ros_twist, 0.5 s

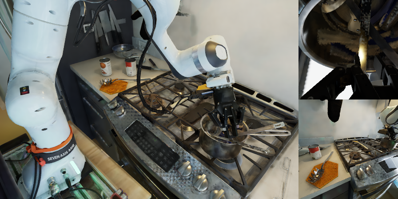R 440 -414 150, -35 -54 -77, 85 -53 -1, 30. Camera -83 -522 629, 58 57 -58, 69 -73 -2

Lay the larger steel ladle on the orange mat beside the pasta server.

twist: {linear: {x: -0.007, y: -0.013, z: -0.019}, angular: {x: 0.01, y: -0.01, z: 0.01}}
gripper: {position: 0.029}
